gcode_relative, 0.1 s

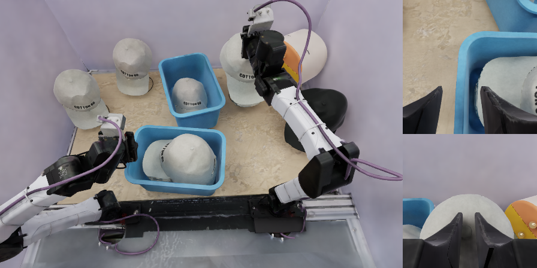R 463 -196 418, 100 9 2, 9 -99 10, 16. L 181 208 237, 88 -12 -47, -12 -99 2, 46. Camera -171 -28 893, 50 -1 -87, -4 -100 -1

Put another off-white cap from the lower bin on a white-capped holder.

T1 G91 G1 X0.5 Y-14.2 Z-3.7 A1.5 B-0.2 C0.6 S0.0
T2 G91 G1 X0.0 Y0.0 Z0.0 A0.0 B0.0 C0.0 S46.1
